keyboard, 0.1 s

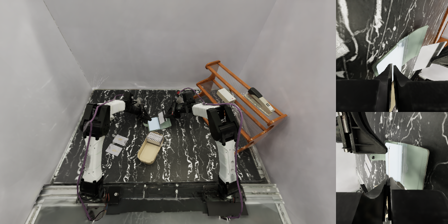R -8 742 551, -82 52 25, 56 82 13, 1. L -118 789 561, 75 64 18, 62 -77 15, 0. Camera 812, 1 79 62, 100 -1 0

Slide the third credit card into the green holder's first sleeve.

R> x1 L> r2 w1 l1
